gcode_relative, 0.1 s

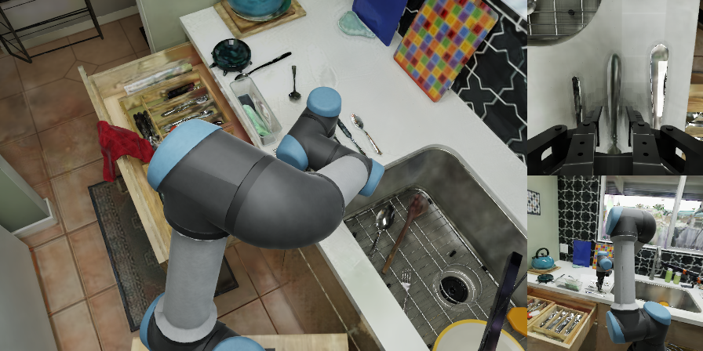R 528 -185 38, 0 0 -100, -44 90 0, 22. Camera -91 -41 1058, 51 -1 -86, -2 -100 0

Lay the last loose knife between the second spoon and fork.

G91 G1 X0.1 Y-0.1 Z23.6 A0.0 B0.0 C0.0 S61.7
